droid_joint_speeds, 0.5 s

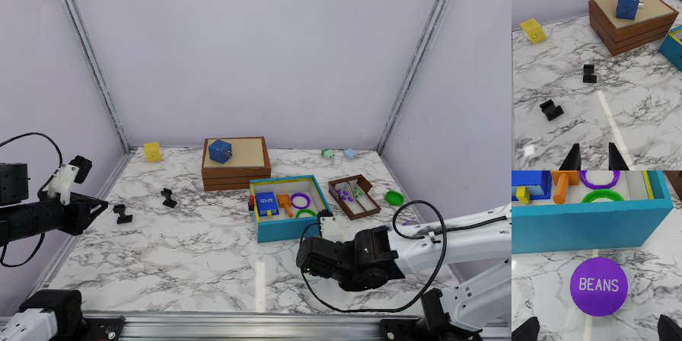R joints 76 79 40 -34 42 66, 172 -176 88, 70 5 -71, 7 -100 0, 89. L joints 0 28 44 -53 16 12, 195 351 236, 78 -27 -56, -33 -94 -1, 23. Camera -180 1 658, 76 -1 -64, 0 -100 1

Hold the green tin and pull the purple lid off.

[-0.20, 0.11, -0.11, 0.44, -0.05, -0.24, 0.06, 0.00, 0.00, 0.00, 0.00, 0.00, 0.00, 0.75]
